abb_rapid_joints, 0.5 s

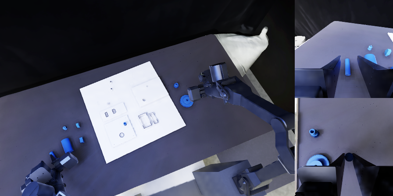R joints -2 102 63 -21 0 0, 422 -267 50, 50 -2 -87, -4 -100 0, 13. L joints 36 90 27 35 15 8, 345 443 75, 85 29 -45, 32 -95 0, 34. Camera 172 98 799, 36 -13 -92, -35 -94 0
T_ROB_R: MoveAbsJ [-2.0,102.4,62.8,-20.6,0.1,0.2], vmax, fine, tool0;
T_ROB_R: g_MoveTo 12.9;
T_ROB_L: MoveAbsJ [35.9,90.0,27.1,35.3,15.1,7.9], vmax, fine, tool0;
T_ROB_L: g_MoveTo 34.3;

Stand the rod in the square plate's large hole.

T_ROB_R: MoveAbsJ [-2.1,101.3,64.2,-23.0,0.1,0.2], vmax, fine, tool0;
T_ROB_R: g_MoveTo 7.9;
T_ROB_L: g_MoveTo 34.4;
